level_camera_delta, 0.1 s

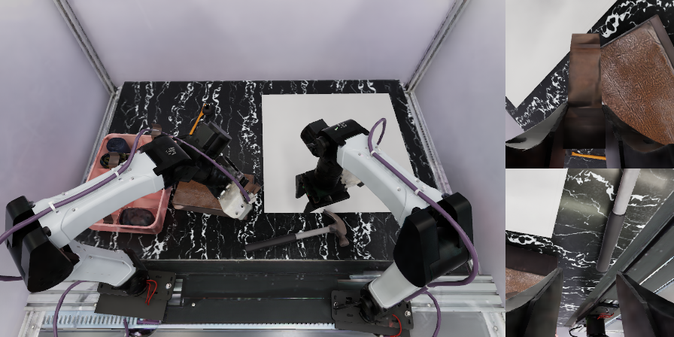R 127 719 320, -3 100 -8, 33 -6 -94, 48. L -56 672 363, 55 83 12, -63 50 -60, 29. Camera 852, -1 86 51, 100 1 0

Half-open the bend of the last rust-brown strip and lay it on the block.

R557507473518512462501 L497513501459491477471
